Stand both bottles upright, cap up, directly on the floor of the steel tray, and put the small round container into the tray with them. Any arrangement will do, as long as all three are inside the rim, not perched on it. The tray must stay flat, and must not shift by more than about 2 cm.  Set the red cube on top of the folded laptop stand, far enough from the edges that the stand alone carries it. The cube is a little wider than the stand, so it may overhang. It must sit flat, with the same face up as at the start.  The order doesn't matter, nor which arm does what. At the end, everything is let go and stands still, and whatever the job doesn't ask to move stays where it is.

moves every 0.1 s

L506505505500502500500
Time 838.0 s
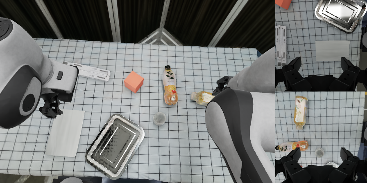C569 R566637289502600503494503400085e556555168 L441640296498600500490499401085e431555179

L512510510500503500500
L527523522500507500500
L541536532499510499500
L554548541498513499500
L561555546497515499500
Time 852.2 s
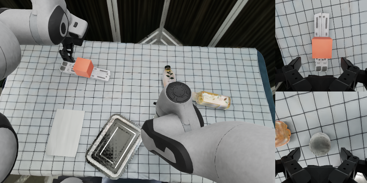C569 R530698295500600502473502404085e553549223 L435668360500600500478500403085e434556251

R502541502
R500538501
R500532502
R501521503
R501512504
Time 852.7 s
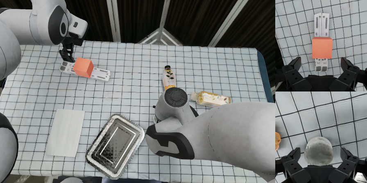C569 R531709295499600500473500404085e554553236 L435668360500600500478500403085e434556251

R500505503
R500502503
hold
hold
R501500500500500499460
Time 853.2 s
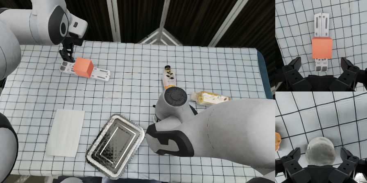C569 R531710296500600500473500404084e554554238 L435668360500600500478500403085e434556251

R500500500499500499460
R500500500499500500460
R500500500499500500460
R501500499499500500460
R501500498499500500460
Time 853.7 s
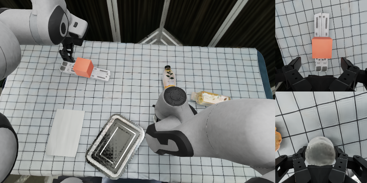C569 R530710296500600501473501404056e553554238 L435668360500600500478500403085e434556251

R501500498499500500460
R501500498499500500460
R501500498
R501500498
R501501498
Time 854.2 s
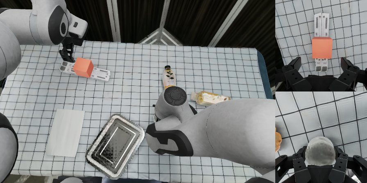C569 R531710296500600500472500404056e553554238 L435668360500600500478500403085e434556251

R501501498
R501501498
R501500498
R500500498
R500492498
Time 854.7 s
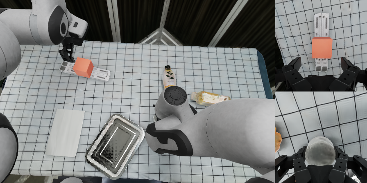C569 R531710296500600500473500404056e553553237 L435668360500600500478500403085e434556251

R499483498
R490464494
R482446492
R461445484504500499490
R446451476505500499490
